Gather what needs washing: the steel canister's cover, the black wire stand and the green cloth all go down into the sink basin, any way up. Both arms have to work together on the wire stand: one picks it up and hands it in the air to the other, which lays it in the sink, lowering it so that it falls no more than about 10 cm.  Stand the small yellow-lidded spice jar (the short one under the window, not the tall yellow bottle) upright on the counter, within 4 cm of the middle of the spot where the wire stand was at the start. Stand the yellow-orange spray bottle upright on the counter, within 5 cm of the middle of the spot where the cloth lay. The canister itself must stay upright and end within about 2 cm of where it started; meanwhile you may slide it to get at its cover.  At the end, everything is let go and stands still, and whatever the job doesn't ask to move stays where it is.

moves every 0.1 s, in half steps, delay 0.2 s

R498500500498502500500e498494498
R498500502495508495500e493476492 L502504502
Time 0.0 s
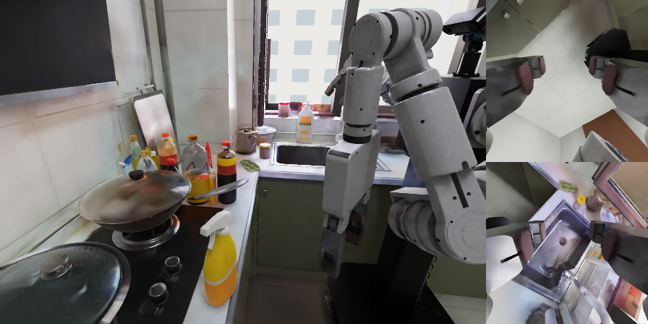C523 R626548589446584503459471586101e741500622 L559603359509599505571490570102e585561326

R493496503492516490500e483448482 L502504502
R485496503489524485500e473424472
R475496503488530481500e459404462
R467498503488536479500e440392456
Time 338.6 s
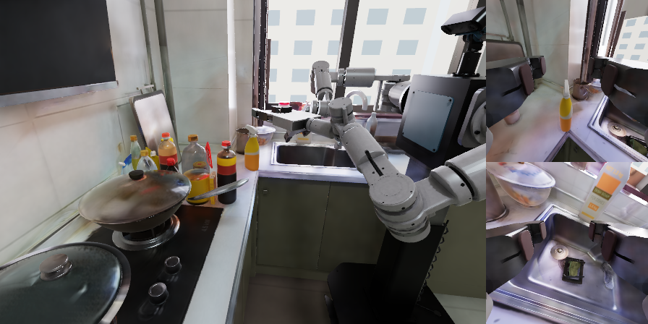C523 R582607604504553585596474512101e600512580 L526555536447500585585501553102e581566361

hold
hold
hold
hold
hold
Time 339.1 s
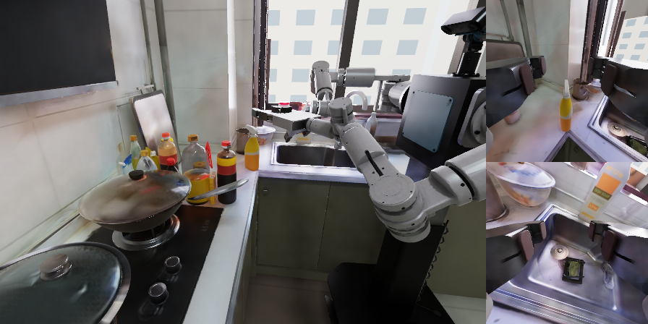C523 R582607604504553585596474512101e600512580 L526555536447500585585501553101e581566361

hold
hold
hold
hold
hold
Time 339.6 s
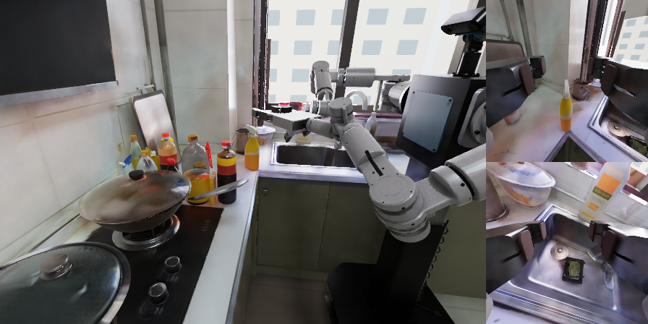C523 R582607604504553585596474512101e600512580 L526555536447500585585501553100e581566361

hold
hold
hold
hold
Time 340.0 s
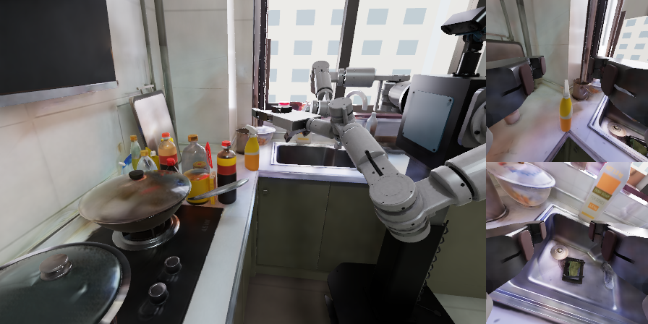C523 R582607604504553585596474512101e600512580 L526555536447500585585501553102e581566361

hold
hold
hold
hold
hold
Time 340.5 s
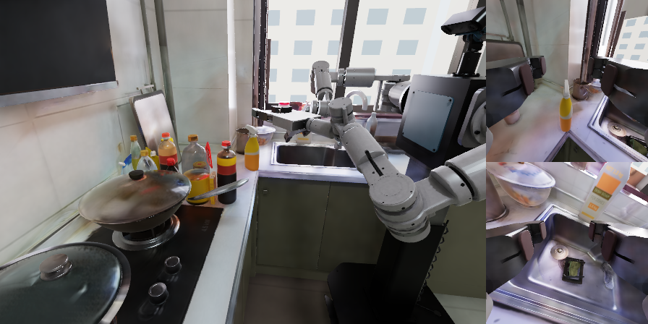C523 R582607604504553585596474512101e600512580 L526555536447500585585501553101e581566361

hold
hold
hold
hold
hold
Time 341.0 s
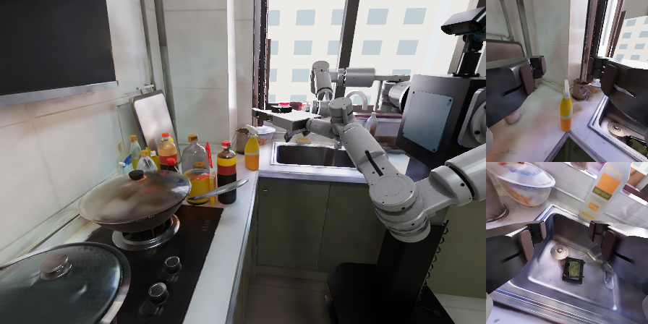C523 R582607604504553585596474512101e600512580 L526555536447500585585501553101e581566361

hold
hold
hold
hold
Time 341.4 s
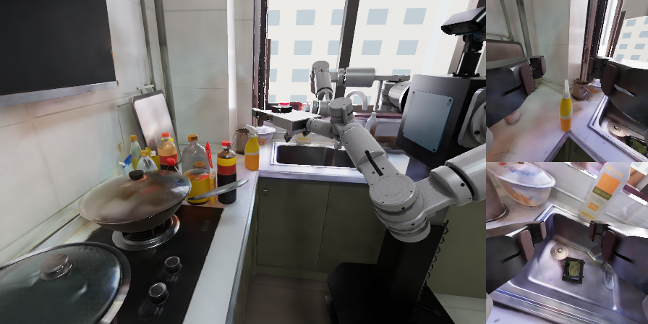C523 R582607604504553585596474512101e600512580 L526555536447500585585501553102e581566361

hold
hold
hold
hold
hold
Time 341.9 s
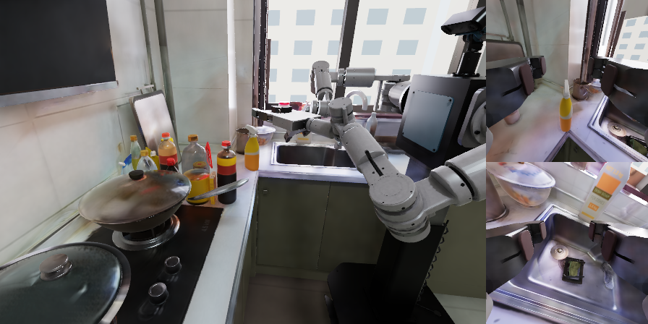C523 R582607604504553585596474512101e600512580 L526555536447500585585501553101e581566361

hold
hold
hold
hold
hold
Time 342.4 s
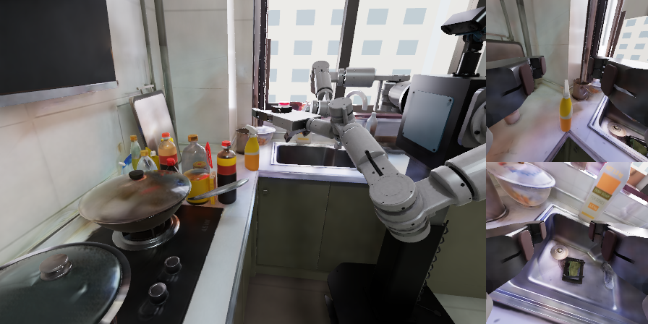C523 R582607604504553585596474512101e600512580 L526555536447500585585501553101e581566361

hold
hold
hold
hold
